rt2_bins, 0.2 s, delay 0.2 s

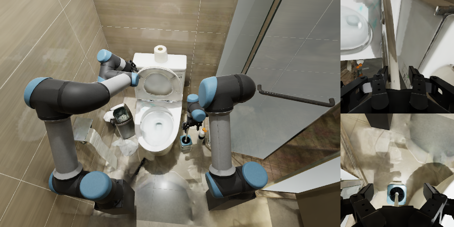R 423 -160 459, -33 -3 -94, -19 98 4, 85. L 718 203 768, 30 -52 -80, 94 2 34, 38. Camera -186 43 1641, 55 -4 -84, -6 -100 0

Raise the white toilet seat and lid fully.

0 133 125 129 127 131 132 0 136 127 129 129 133 129 141
